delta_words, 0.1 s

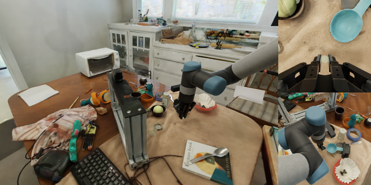R 236 521 613, 0 100 0, 93 0 36, 15. Camera 579, -1 51 86, 100 2 0

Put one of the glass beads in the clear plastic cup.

R left 40 up 9 near 13 tipaway 0 close 15
